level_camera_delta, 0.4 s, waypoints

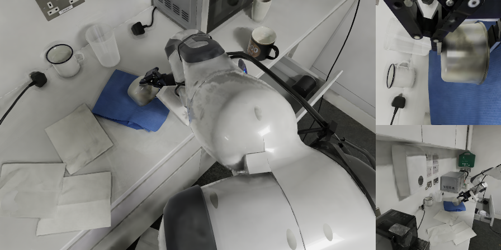R -129 663 478, -77 57 27, 54 82 -20, 58. Camera 741, 0 89 46, 100 0 0

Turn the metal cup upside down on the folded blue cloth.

R502497499500500500461
